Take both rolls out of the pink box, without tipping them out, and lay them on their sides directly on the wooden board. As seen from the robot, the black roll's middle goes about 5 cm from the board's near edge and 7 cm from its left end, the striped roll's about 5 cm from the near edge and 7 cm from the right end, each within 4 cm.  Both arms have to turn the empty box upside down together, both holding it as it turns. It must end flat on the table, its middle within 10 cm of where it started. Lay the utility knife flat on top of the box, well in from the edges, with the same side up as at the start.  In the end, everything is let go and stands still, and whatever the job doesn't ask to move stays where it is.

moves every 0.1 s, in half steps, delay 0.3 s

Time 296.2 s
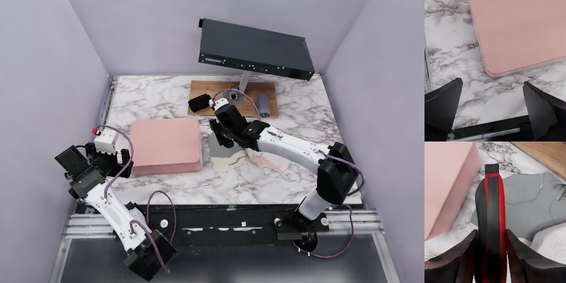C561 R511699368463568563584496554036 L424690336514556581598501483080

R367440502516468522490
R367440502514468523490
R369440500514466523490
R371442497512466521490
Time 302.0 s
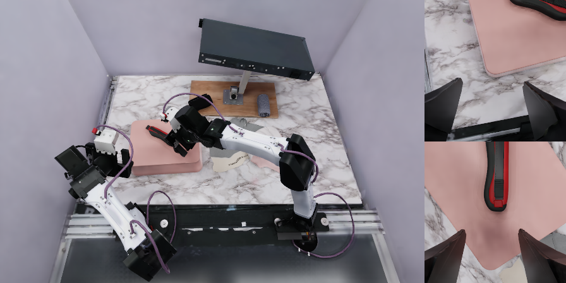C561 R473699357436568535549501587070 L424690336514556581598501483080

R490418519514502523500
R490428517512502521500
R490450517510502515500
R493478513505502508500
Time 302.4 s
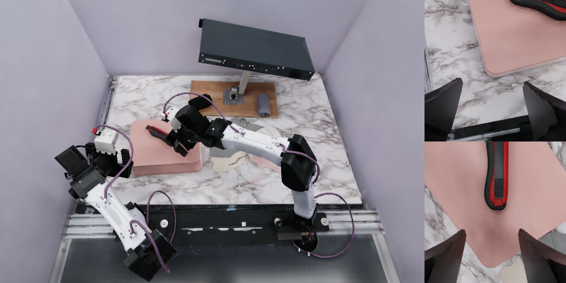C561 R473696357435567536549501587070 L424690336514556581598501483080

R495500509
R499506506
R498506504
R498506504
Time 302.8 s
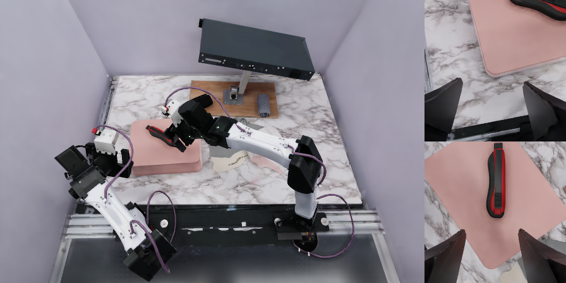C561 R472688358429559539549501587070 L424690336514556581598501483080

R498506504
R498508504
R500510504
R500514502
R500514502
R502510500
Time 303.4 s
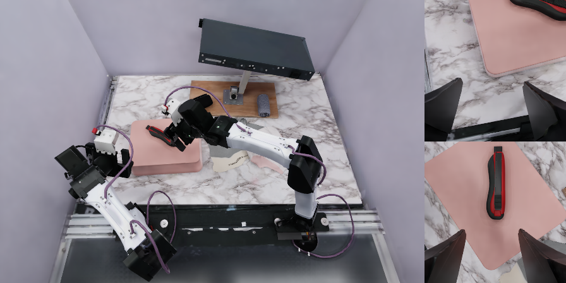C561 R471687358429558539549501587070 L424690336514556581598501483080

R502506500
hold
hold
hold
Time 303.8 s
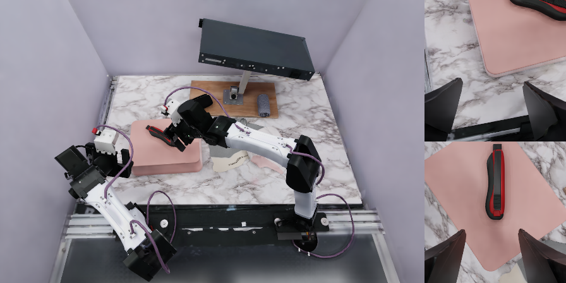C561 R471689359429559539549501587070 L424690336514556581598501483080

hold
hold
hold
hold
